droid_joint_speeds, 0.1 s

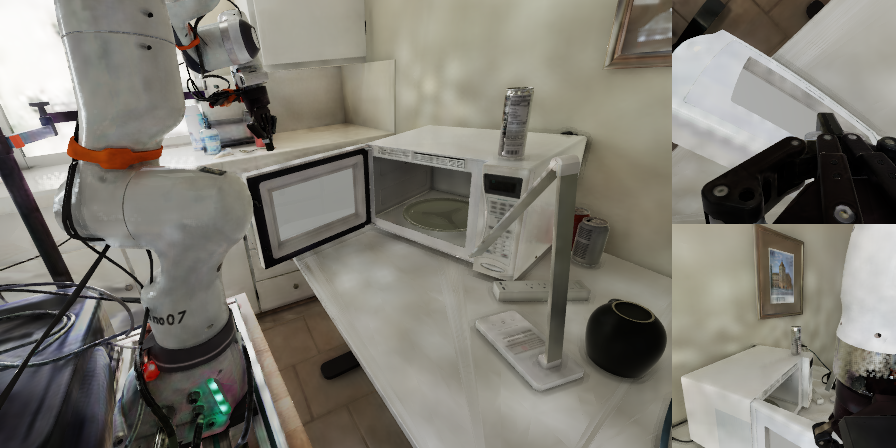R joints 54 8 10 -105 -11 110 115, 289 511 343, 9 -9 -99, 73 69 0, 1. Camera 48 -470 535, 37 83 -42, 90 -44 -8

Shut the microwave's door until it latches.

[-0.04, 0.06, -0.01, -0.22, -0.05, 0.28, 0.04, 1.00]
